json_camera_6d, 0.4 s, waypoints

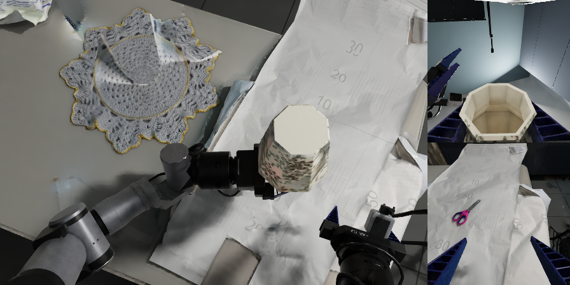R 317 162 899, 24 -53 82, 95 29 -9, 103. L 195 57 920, 99 -2 -10, 1 -94 35, 71. Camera 1053, 0 -36 -93
{"right": {"position": [0.317, 0.162, 0.899], "rotation": [0.195, -0.798, -0.571, 0.952, 0.294, -0.086], "gripper": 0.103}, "left": {"position": [0.195, 0.057, 0.920], "rotation": [0.106, 0.349, 0.931, 0.014, -0.937, 0.350], "gripper": 0.071}}

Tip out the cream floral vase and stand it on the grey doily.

{"right": {"position": [0.317, 0.162, 0.899], "rotation": [0.195, -0.798, -0.571, 0.952, 0.294, -0.086], "gripper": 0.103}, "left": {"position": [0.194, 0.060, 0.918], "rotation": [0.108, 0.349, 0.931, 0.026, -0.937, 0.348], "gripper": 0.031}}
